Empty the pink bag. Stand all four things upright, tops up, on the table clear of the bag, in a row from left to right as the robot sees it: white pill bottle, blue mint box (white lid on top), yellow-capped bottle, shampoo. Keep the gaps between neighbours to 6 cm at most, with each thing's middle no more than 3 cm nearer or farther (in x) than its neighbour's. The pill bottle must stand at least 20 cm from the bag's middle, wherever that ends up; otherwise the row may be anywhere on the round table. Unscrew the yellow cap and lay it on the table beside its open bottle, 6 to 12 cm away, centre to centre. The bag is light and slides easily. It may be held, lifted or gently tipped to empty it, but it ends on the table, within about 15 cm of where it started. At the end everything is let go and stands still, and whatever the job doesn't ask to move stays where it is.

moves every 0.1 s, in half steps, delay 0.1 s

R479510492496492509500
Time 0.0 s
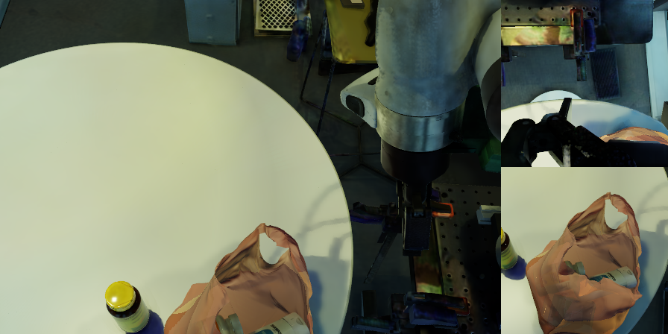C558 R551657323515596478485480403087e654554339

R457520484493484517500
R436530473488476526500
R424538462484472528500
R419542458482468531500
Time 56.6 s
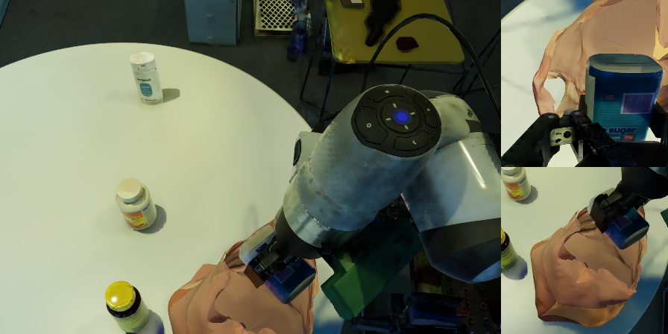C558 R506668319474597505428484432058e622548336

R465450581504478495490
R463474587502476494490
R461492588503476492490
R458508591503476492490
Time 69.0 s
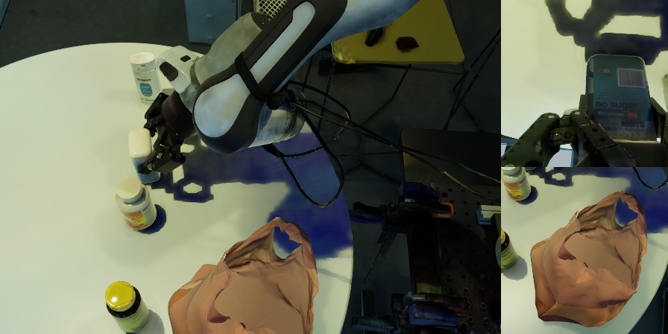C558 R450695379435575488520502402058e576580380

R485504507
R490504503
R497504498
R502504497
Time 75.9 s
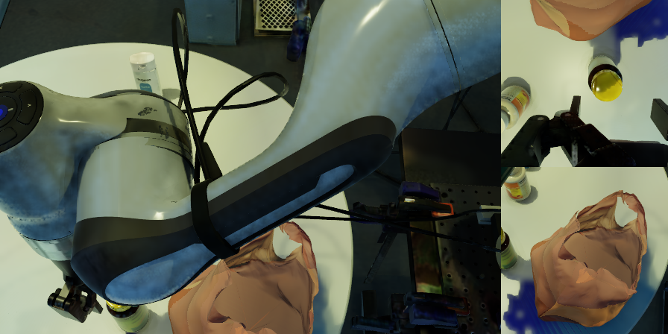C558 R453668311500600500467500406071e568572328

hold
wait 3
R502524504
R502548504
R502566504
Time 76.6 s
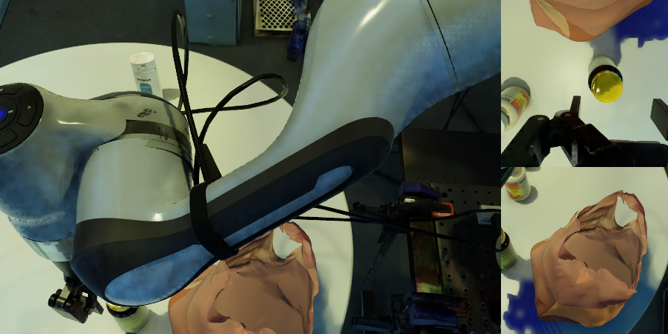C558 R453669311501600500467501406071e567573328

R502576504
R500574503
R502566501
R502542501
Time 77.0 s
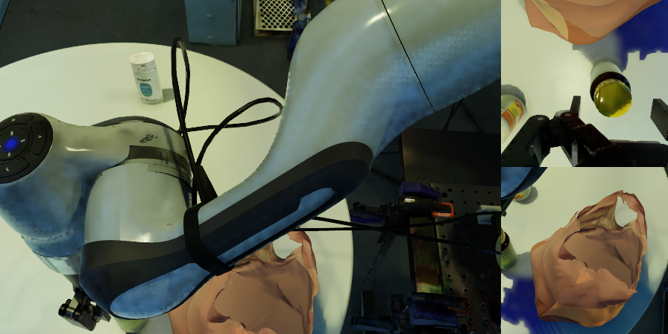C558 R453680311502600501467501406071e565575327

R502520501
R502506501
hold
hold
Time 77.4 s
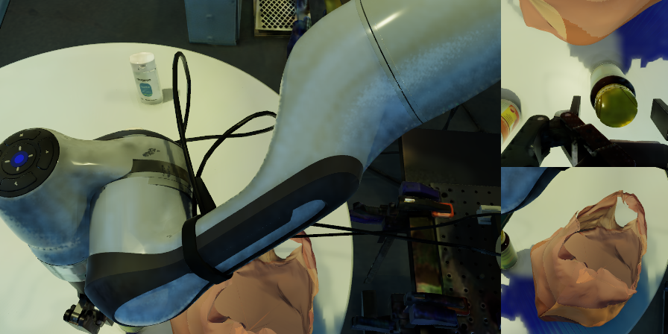C558 R453683311502600501467501406071e564577327

R503498500
R506498499499498504460
R507500500499498502460
R510498500499498502460
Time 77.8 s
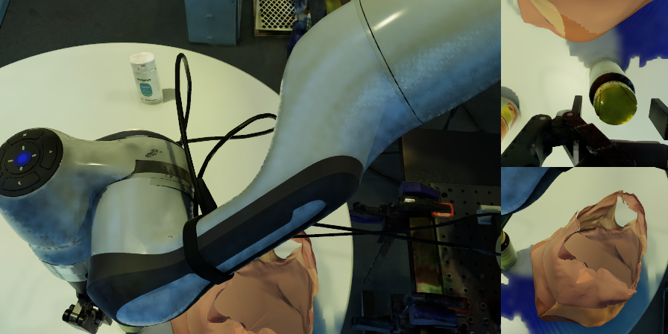C558 R453684312500600500466500406059e564576327

R507496500500498500460
R506472499500498500460
R503450500500498500460
R501432498500498500460
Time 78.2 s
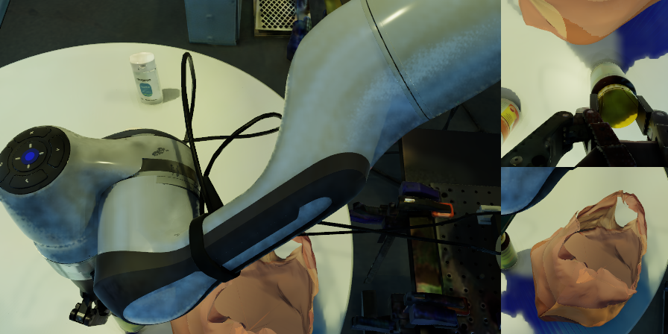C558 R453682312499600500467500406040e565575328

R504422501501498498460
R506440499501500496460
R504462501
R500484500
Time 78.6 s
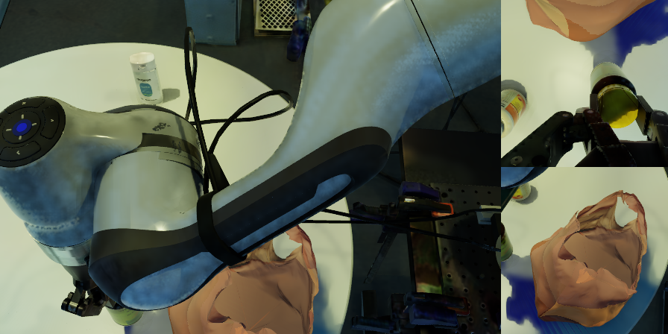C558 R454672312498600499467499406040e568572328

hold
hold
hold
R493500500
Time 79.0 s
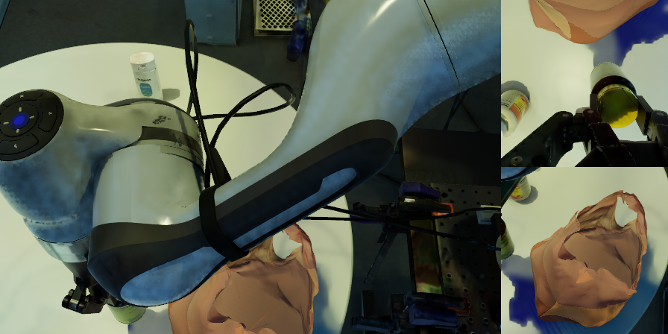C558 R455672312500600500467500406040e569571328

R491500499
R490502500
R493504500
R494504501
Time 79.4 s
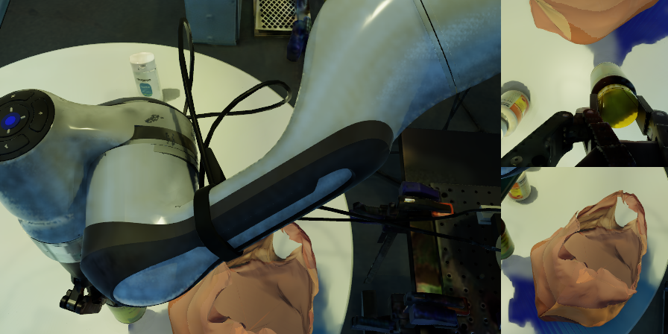C558 R454671311501600500467500406040e568572328

hold
hold
hold
hold
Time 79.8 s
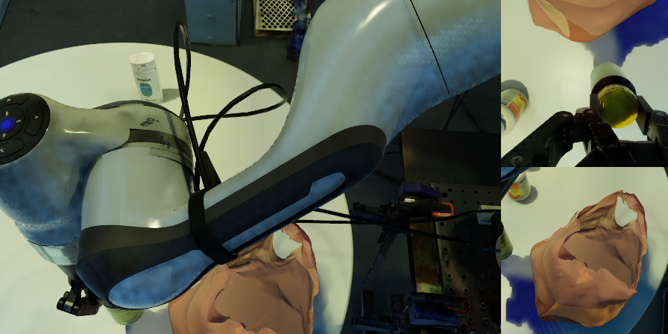C558 R453672311501600500467500406040e567572328

hold
R523490517502508501490
R540480530502514501490
R558470553502524501490
R572460568502528501490
R570460566500528503490
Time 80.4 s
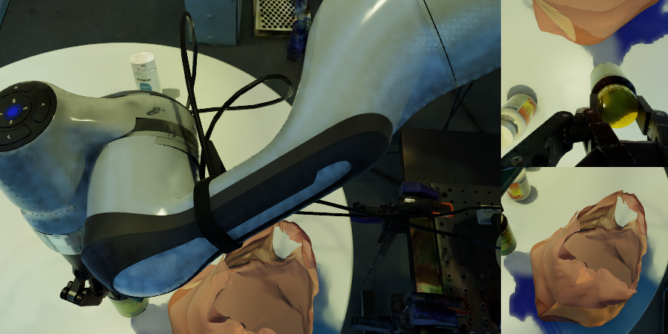C558 R456670316501600500459501409040e570570330

R564460574500530503490
R558464580500532503490
R551468579500532503490
R542470585499534502490
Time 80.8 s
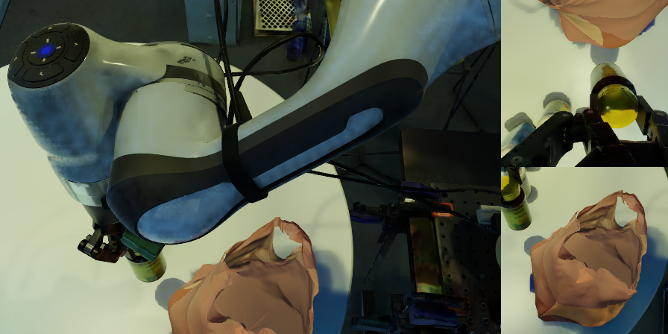C558 R462664328501600501447502416040e576564333

R535470588498534503490
R530472584498534503490
R527472584497534500490
R524472582497536500490
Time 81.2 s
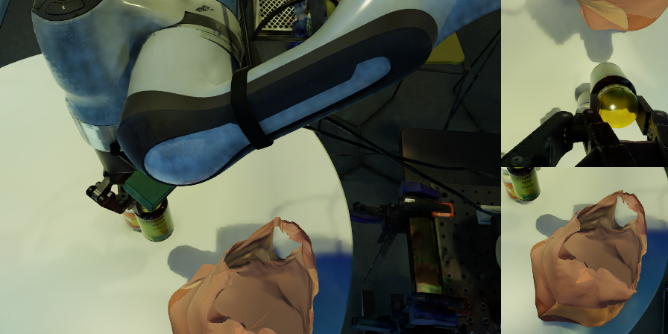C558 R464660342500600502434502425040e580562336

R521472580497534500490
R515470581496534502490
R510468581496534502490
R505468581496534502490
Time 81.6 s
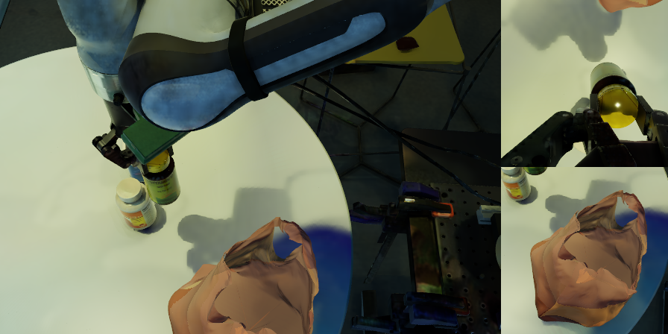C558 R466656356501600502423502437040e581561339

R501470583496534502490
R499472583497534500490
R497474582497534500490
R490482585497534500490
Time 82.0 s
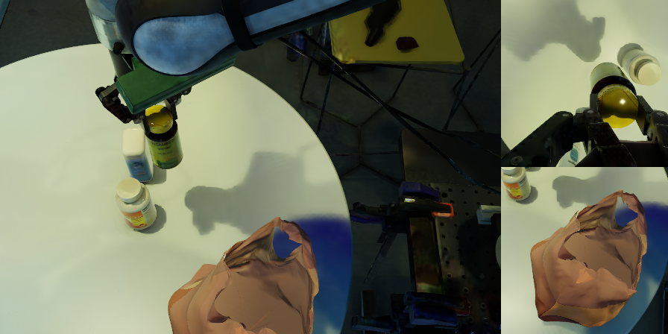C558 R467651369500600501413501450040e581561342

R483492587497536500490
R480498585497534500490
R473512584497534500490
R466522584497532500490
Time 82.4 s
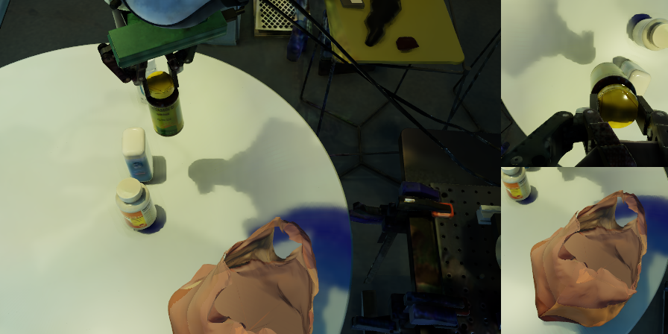C558 R466650383500600501406501465040e578563346

R463528577499530502490
R456542570500528500490
R452554562500526500490
R456552547500520500490
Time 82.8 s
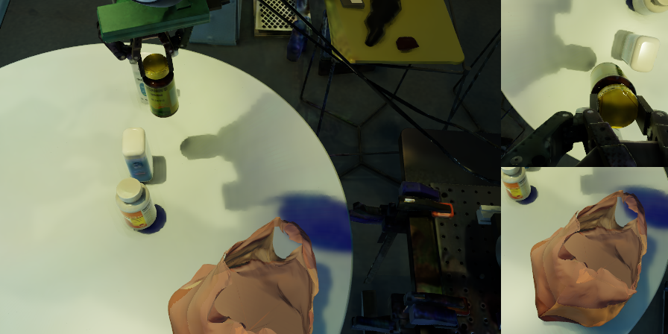C558 R462655394500600500402500478040e572569349

R453562540500516500490
R448568537500514500490
R454558529500512503490
R452564529500510503490
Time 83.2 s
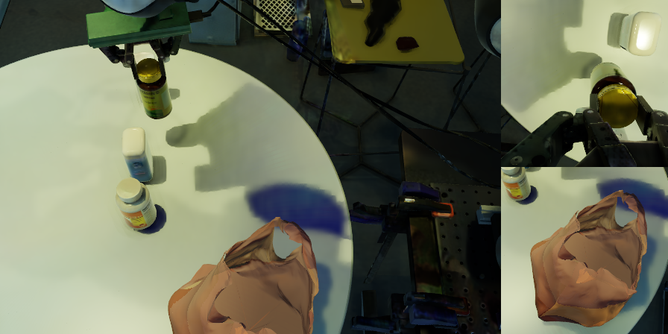C558 R458664399502600500401502484040e565576352

R451564526500510503490
R451562526501510506490
R459546519501508506490
R465540514501506506490
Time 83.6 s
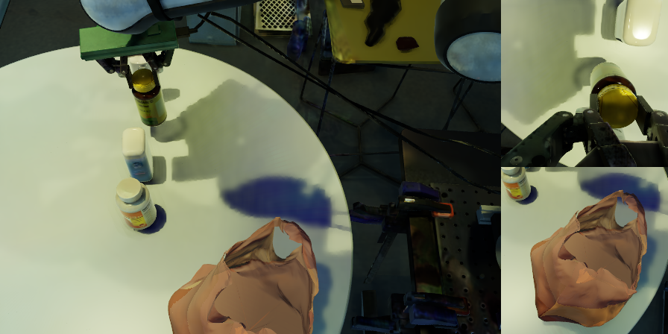C558 R454673402503600500401503487040e560583354

R471534509501504506490
R474532506501504506490
R476528505501504506490
R479526505500504507490
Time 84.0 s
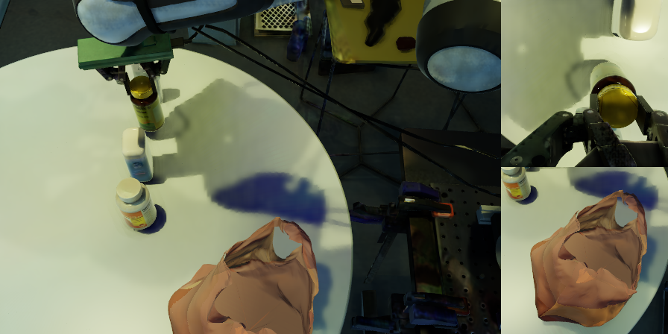C558 R453678403503600500401503488040e557587355

R480522503500504507490
R483522503500504507490
R484520501500502507490
R486522499501502506490
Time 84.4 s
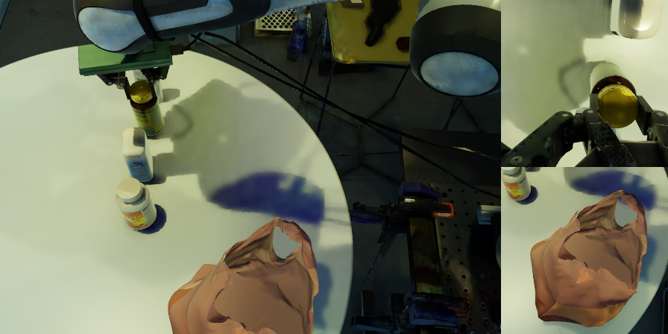C558 R452681404503600500401503489040e557588355

R487518501501502506490
R488514499501502506490
R487508501500502507490
R488504499500502507490
